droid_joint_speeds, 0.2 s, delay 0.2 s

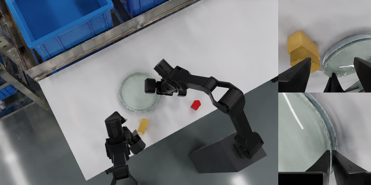R joints 19 127 69 -17 -13 49, 382 -80 35, 16 29 -94, -46 -83 -33, 2. L joints -15 99 33 6 20 -120, 300 109 87, 35 -45 -82, 93 23 27, 54. Camera 105 174 1475, 21 -12 -97, -47 -88 0

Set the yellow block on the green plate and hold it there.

[-0.07, -0.25, -0.08, -0.20, -0.06, -0.06, 0.69, -0.10, -0.17, -0.58, 0.60, -0.04, -0.92, 0.28]
